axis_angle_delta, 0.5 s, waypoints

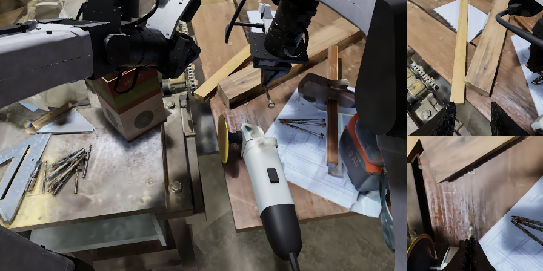R 445 -38 115, 11 21 -97, 17 -97 -19, 4. L 414 106 207, 72 -44 -54, -55 -83 -5, 31. Camera -83 0 567, 63 12 -77, 11 -99 -6

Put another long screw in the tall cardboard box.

right position: 1.5 2.2 3.5; rotation: 0.23 0.15 -0.96 40.4; gripper: 0.0
left position: -2.1 -5.2 0.1; rotation: -0.64 -0.77 -0.01 18.9; gripper: 3.2
